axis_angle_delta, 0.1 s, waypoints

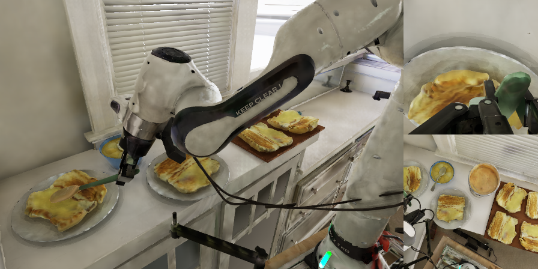R 306 544 126, 28 32 -91, -92 36 -15, 21. Camera -224 604 543, 76 -41 -50, -46 -89 2

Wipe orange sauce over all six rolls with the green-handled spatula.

position: 0.3 1.6 -2.5; rotation: 0.92 0.08 0.38 0.9; gripper: 0.0
